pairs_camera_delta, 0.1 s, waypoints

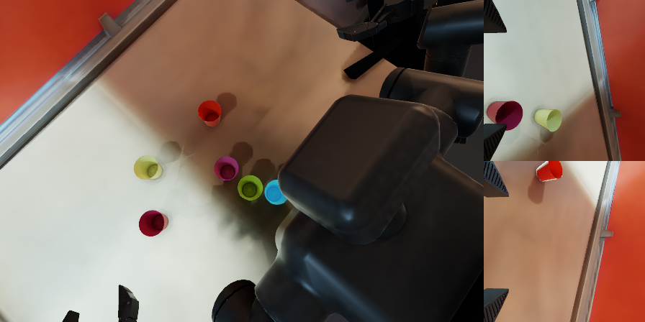R 251 -387 647, -78 -9 62, 26 -95 19, 108. L -312 287 528, -35 -59 73, 89 -44 7, 108. Camera 824, 0 -21 -98

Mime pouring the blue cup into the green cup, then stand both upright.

L: position x=+4 y=-39 z=+12 rotation rx=+4.0 ry=+1.5 rz=+6.2
